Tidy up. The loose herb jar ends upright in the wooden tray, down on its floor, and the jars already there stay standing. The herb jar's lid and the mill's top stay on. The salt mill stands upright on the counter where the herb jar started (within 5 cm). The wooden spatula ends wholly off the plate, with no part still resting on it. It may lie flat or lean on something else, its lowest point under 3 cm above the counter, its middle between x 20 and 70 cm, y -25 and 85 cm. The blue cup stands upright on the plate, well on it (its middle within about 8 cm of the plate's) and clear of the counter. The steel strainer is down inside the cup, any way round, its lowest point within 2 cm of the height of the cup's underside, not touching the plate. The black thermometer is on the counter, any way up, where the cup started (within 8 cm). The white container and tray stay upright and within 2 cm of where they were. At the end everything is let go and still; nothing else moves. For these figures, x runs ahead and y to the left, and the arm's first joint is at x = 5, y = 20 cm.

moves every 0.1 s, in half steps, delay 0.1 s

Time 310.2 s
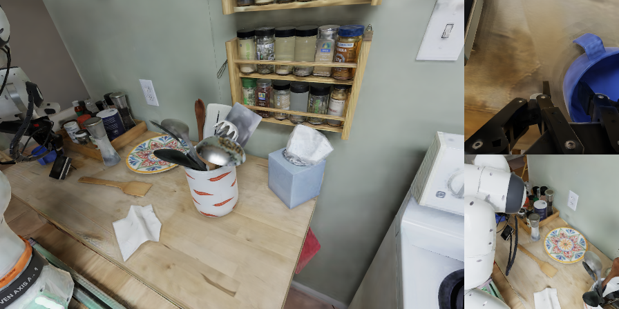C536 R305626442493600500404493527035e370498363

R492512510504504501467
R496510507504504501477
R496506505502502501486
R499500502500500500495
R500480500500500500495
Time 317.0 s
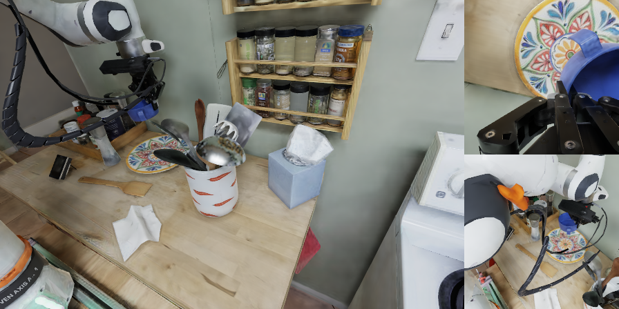C536 R429581432503600499403504525005e389474326

R501496503
hold
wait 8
R499514497499498502495
R499528497499494504495
R499570497499488508495
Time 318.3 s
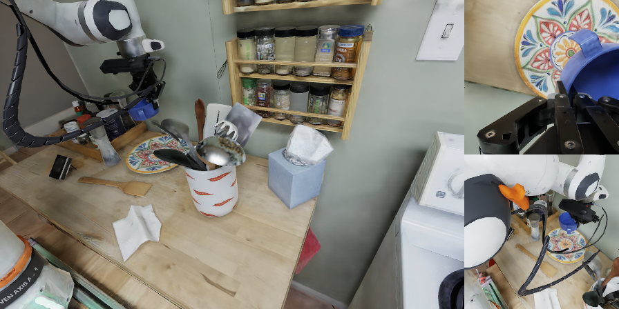C536 R429581433503600499403504526005e390475327

R498604499502482513495
R499638504505476516495
R496658505508474520495
R497650503509478518495
R499636504507482515495
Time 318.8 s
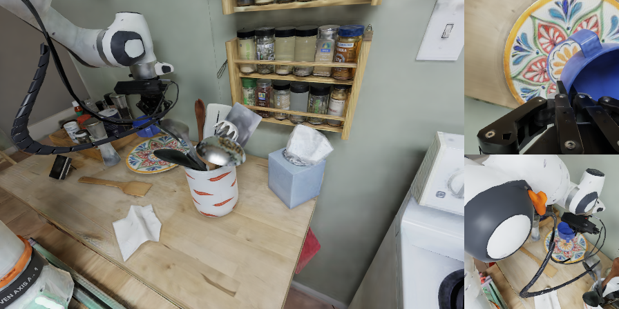C536 R428601432496600497401497515005e395478335

R501616504508488509495
R501600504508494507495
R499574504507496504495
R499554502508498503495
R499536502508498503495
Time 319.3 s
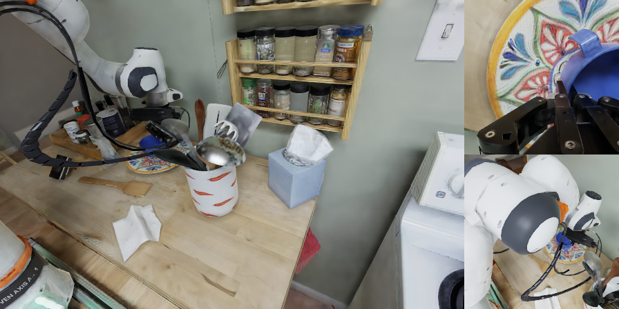C536 R428622432492600497401492509005e401485345

R501524503508498501495
R502514501508498501495
R502506501508500501495
R501502498506500502495
R501502498506500502495
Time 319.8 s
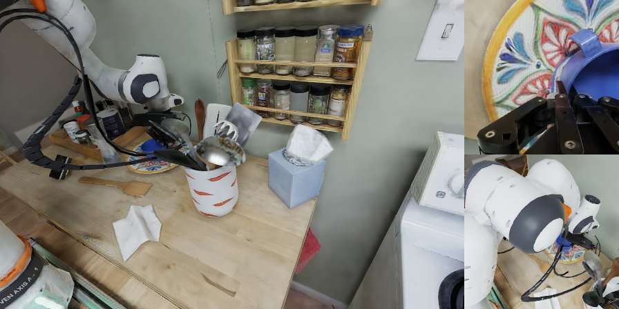C536 R428626433492600498401492509005e403487347

R501502498506500502495
R501502498506500502495
R501502498506498502495
R499502496
R499502496
R498502495
R498502495
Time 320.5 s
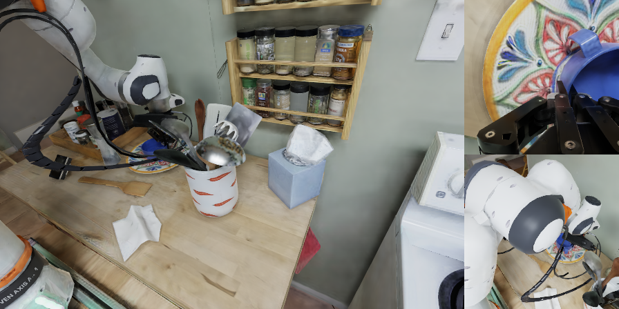C536 R429626433491600500401491508005e403487347

R498502495
R498502495
R498502495
R498502495
R498502495
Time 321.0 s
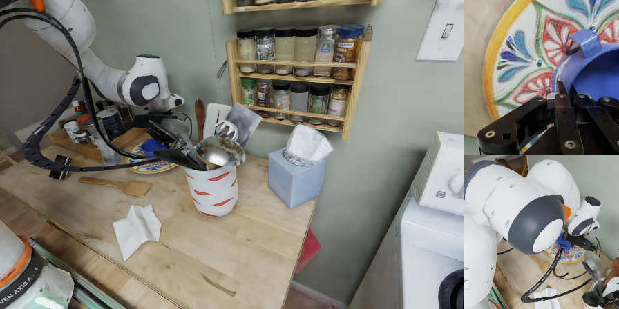C536 R429626433491600501401491508005e403487346

R498502495498500499525
R498502495498500499525
R499484497498500499523
R504460508501500498514
R511426506497490497506
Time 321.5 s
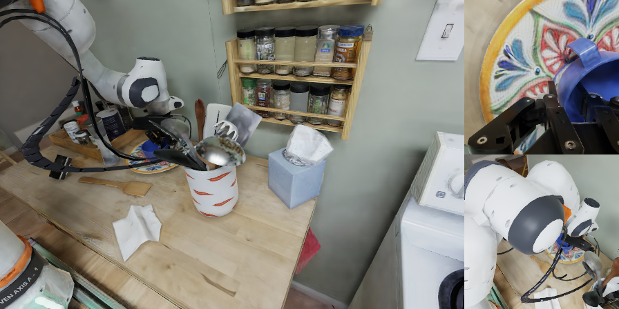C536 R428627431491600500401491508027e402486346

R514400496489478494500
R529394476474450485500
R545398462462426476500
R560416459455412465505
R572432461454406461505
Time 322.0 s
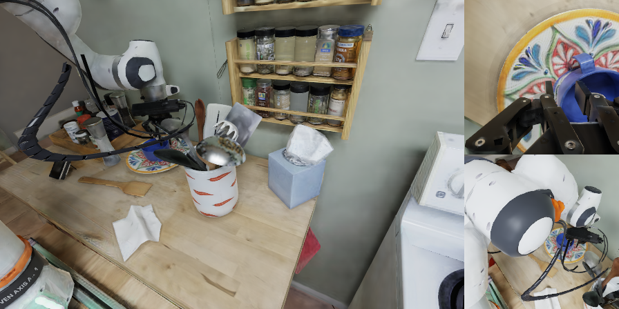C536 R432614426500599487402498482031e399483341

R595456465447410452506
R615470467438418445500
R629486474438422434505
R637504488440424429500
R633516495451446439500
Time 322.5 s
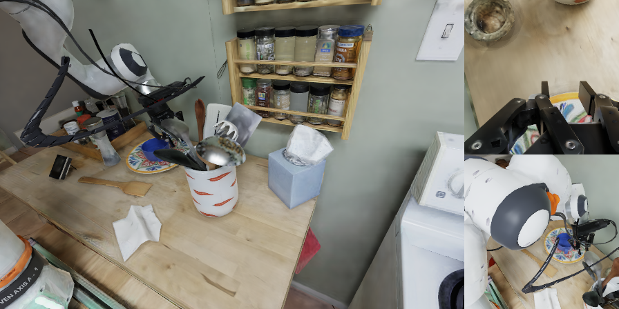C536 R449610416545583467431509428040e397484344

R627522493461468453500
R623520487473494468500
R625516488482512477500
R609508497489518482500
R591502506492518487500
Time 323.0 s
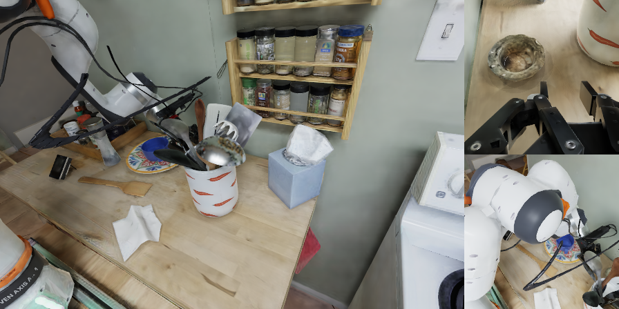C536 R469618408565564459445502416041e400491353

R564494516494512487500
R541486522498508489500
R525482525499506491500
R519478525499504491500
R518478523499504491500
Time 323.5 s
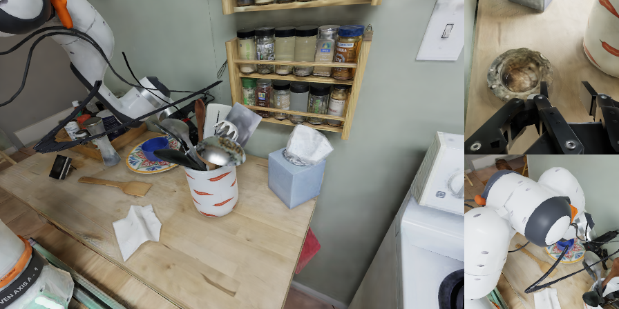C536 R476620407564561454441501419041e404495357

R516478522499504491500
R514482522501504492500
R509488516500502494500
R505496510
R501500503
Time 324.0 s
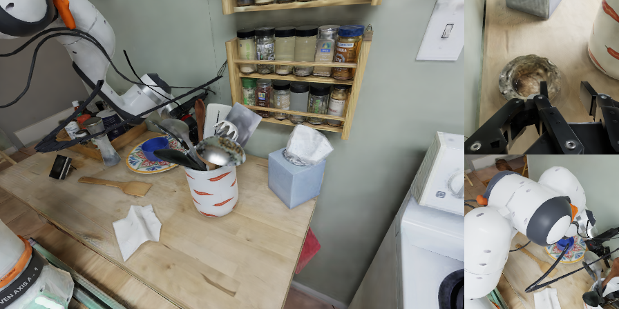C536 R478617410566559453440503420041e404496358

hold
hold
R499498496
hold
hold
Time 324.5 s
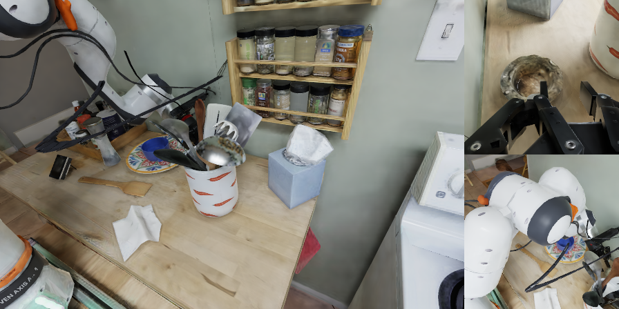C536 R479618410566558453440503420041e404497359

hold
hold
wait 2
R506506494
R514514490
R530530481
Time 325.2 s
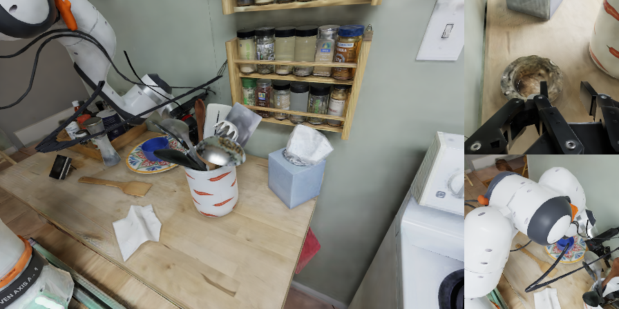C536 R479618410566558453440503420041e404497359

R542548476
R548558476
R551564480
R543556485
R537546491503496503500
